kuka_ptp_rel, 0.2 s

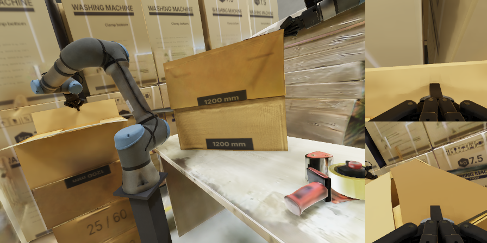R joints -54 -96 -73 -202 236 -165, 503 -101 525, 34 93 -17, 85 -38 -37, 0. L joints -7 -112 -79 -45 66 30, 333 1205 349, 47 46 -76, 70 -71 0, 0. Camera -464 44 353, 90 39 -20, 36 -91 -18

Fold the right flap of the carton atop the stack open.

R: PTP_REL {A1 -0.61, A2 4.01, A3 -1.18, A4 -2.50, A5 0.72, A6 -1.11}
L: PTP_REL {A1 3.80, A2 1.00, A3 -2.34, A4 -7.68, A5 -9.87, A6 17.46}
